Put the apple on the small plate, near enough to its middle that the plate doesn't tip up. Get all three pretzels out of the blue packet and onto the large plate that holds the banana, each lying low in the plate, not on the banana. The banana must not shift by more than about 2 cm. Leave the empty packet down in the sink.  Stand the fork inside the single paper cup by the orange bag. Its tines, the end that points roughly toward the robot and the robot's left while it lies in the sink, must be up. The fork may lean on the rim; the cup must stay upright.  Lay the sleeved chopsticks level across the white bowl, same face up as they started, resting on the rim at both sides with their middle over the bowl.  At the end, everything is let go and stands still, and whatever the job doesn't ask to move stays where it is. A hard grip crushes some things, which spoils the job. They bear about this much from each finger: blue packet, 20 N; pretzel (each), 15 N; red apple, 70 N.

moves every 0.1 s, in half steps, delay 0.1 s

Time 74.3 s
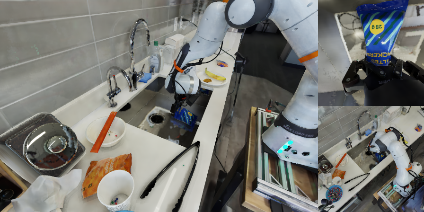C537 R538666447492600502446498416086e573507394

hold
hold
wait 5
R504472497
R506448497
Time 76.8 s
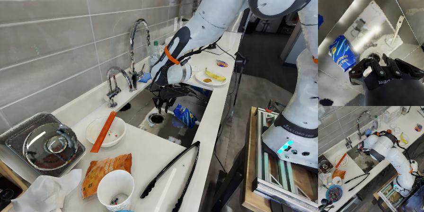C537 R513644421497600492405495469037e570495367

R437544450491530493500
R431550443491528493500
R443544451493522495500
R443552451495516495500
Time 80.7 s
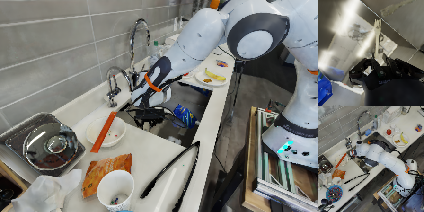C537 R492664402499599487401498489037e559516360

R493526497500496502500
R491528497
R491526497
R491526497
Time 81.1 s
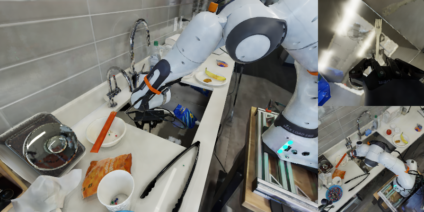C537 R492666401500599488401498488037e558518360

R492528499
R492524501
R490522504
R490520504
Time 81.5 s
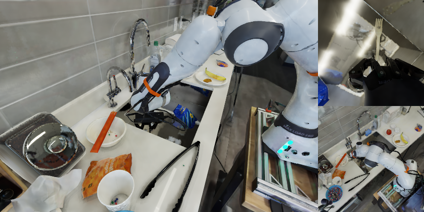C537 R492668401500599487401499488037e557520360

R490520504
R490520504
R492520503
R492520503
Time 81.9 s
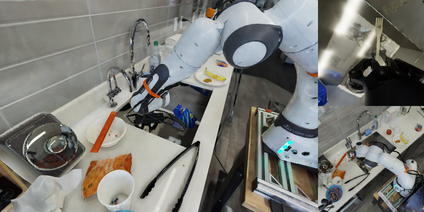C537 R492670401500599487401499488037e557521360

R493520505
R491520506
R491522506
R491524506
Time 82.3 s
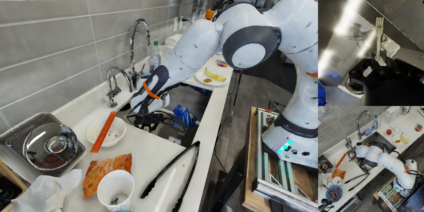C537 R492670400501599487401499488037e557522360

R491528506
R491532506
R500500500500500500500
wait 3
R500500500500500500465
R500500500500500500465
R500500500500500500468
R502502500500500500479
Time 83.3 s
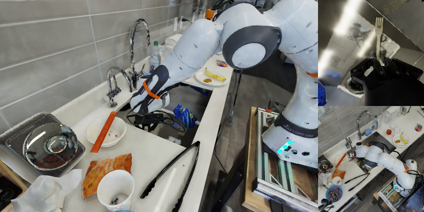C537 R492670400501599487401499488014e557521360

R502502500500500500488
R502502500500500500491
R502502502500500500491
R502502502500500500491
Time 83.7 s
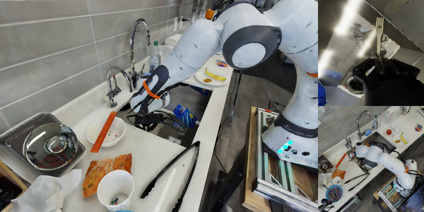C537 R492670400501599487401499488011e557521360

hold
hold
hold
hold
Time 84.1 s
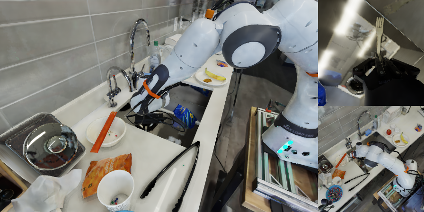C537 R492670400501599487401499488011e557521361

hold
R502500502
hold
R502498502
R500500500
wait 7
R505496507500492500490
R511490516502486502490
R517484526502476502490
R522478535502468502490
R527474540502462502490
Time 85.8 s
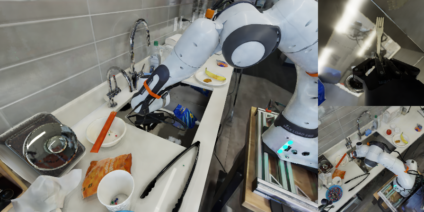C537 R493670402502599489402499482011e557521361

R528470544503458504490
R526474544503458504490
R523478539501460504490
R517482526501470504490
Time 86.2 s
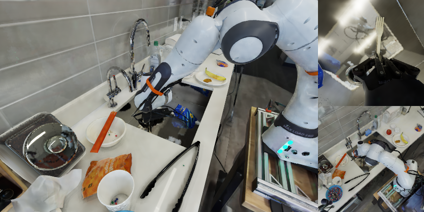C537 R496669409503600491407500463011e558520364

R514486520499474504490
R509488517498478502490
R509488517498478502490
R504488513500482502490
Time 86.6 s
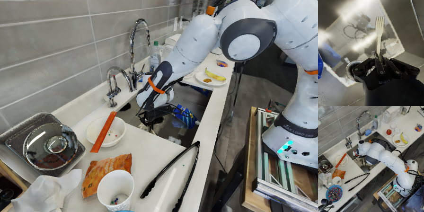C537 R499669413504600492412499453011e558519367

R504490513501484504490
R505492515501484504490
R507494517500482502490
R509494519500484502490
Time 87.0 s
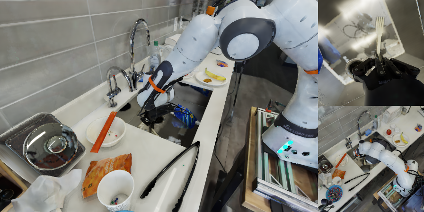C537 R499670414503600493415499447011e558519368

R509494515500488502490
R504494510500490502490
R503492506500492502490
R503492506500494502490
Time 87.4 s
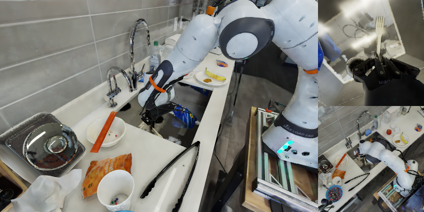C537 R500670416503600493417499444011e558519369

R503492506
R503492504
R502494502
R502494500
